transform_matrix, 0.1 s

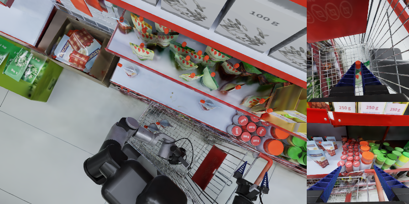R 437 -313 248, 93 26 -27, 28 -96 3, 103. L 201 -110 -189, -1 -57 -82, -100 1 1, 17. Camera 259 197 1534, 5 5 -100, 70 -71 0
right matrix: 0.247 0.279 0.928 0.437 0.100 -0.960 0.262 -0.313 0.964 0.028 -0.265 0.248; gripper: 0.103
left matrix: -0.001 -1.000 -0.011 0.201 -0.822 0.007 -0.569 -0.110 0.569 0.008 -0.822 -0.189; gripper: 0.017

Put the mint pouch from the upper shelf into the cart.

left matrix: 0.006 -1.000 -0.013 0.199 -0.826 0.003 -0.563 -0.110 0.563 0.014 -0.826 -0.218; gripper: 0.000
